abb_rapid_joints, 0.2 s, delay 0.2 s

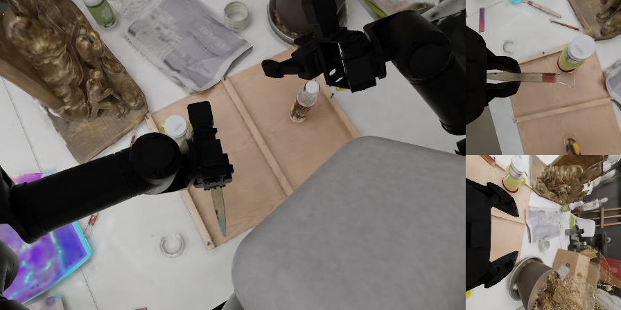R joints -15 -44 5 -126 -95 66 -54, 491 -230 253, 70 12 -70, 17 -99 0, 92. L joints 93 146 70 -119 158 15 72, 288 45 147, 0 0 -100, -27 -96 0, 19. Camera 155 62 898, 23 -11 -97, -45 -89 0
T_ROB_R: MoveAbsJ [-14.6,-44.3,5.3,-126.2,-95.2,65.9,-54.0], vmax, fine, tool0;
T_ROB_R: g_MoveTo 92.1;
T_ROB_L: MoveAbsJ [92.7,145.7,69.8,-118.6,157.7,15.1,71.5], vmax, fine, tool0;
T_ROB_L: g_MoveTo 19.4;

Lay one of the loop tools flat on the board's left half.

T_ROB_R: g_MoveTo 92.4;
T_ROB_L: MoveAbsJ [94.1,155.4,71.4,-110.3,161.6,9.4,72.3], vmax, fine, tool0;
T_ROB_L: g_MoveTo 0.0;
